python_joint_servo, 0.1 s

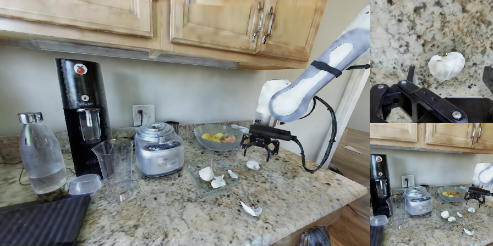R joints 2 25 8 -126 -3 153 58, 545 93 58, -1 1 -100, 74 67 0, 88. Camera 187 621 389, 86 -39 -31, -40 -92 5
arm.servo_j([0.032, 0.442, 0.132, -2.208, -0.044, 2.678, 1.015])
arm.gripper.move(0.088)

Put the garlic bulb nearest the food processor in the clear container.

arm.servo_j([0.047, 0.503, 0.112, -2.186, -0.066, 2.727, 1.028])
